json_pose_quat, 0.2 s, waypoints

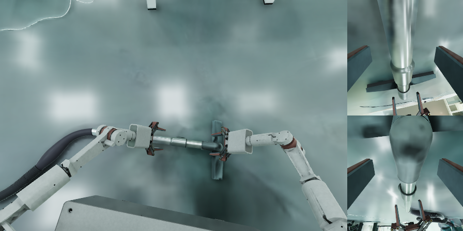R 554 -122 72, -2 52 -85, -100 -4 0, 76. L 538 97 59, 19 -53 -83, 98 6 19, 76. Base. Camera 374 33 934, 31 4 -95, 18 -98 2
{"right": {"position": [0.554, -0.122, 0.072], "rotation": [0.188, -0.694, 0.667, 0.196], "gripper": 0.076}, "left": {"position": [0.538, 0.097, 0.059], "rotation": [0.268, 0.675, 0.676, -0.125], "gripper": 0.076}, "base": [0.000, 0.000, 0.000]}

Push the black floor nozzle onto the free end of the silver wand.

{"right": {"position": [0.555, -0.134, 0.098], "rotation": [0.188, -0.694, 0.666, 0.196], "gripper": 0.078}, "left": {"position": [0.533, 0.110, 0.083], "rotation": [0.267, 0.675, 0.676, -0.126], "gripper": 0.078}}
